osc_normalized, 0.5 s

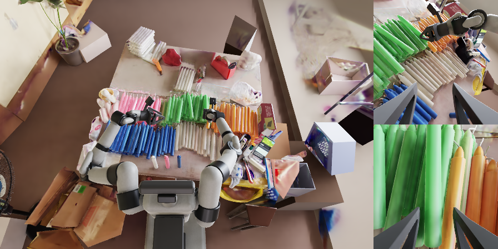R 623 -218 104, 59 13 -80, -2 -98 -17, 43. L 478 74 306, 27 -84 -47, -77 -48 42, 46. Camera -158 -49 1376, 48 -2 -88, 0 -100 2

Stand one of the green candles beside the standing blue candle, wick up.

[0.007, 0.005, -0.007, 0.002, -0.001, -0.002, 0.74, 0.026, -0.079, 0.019, -0.010, 0.106, -0.020, -0.05]
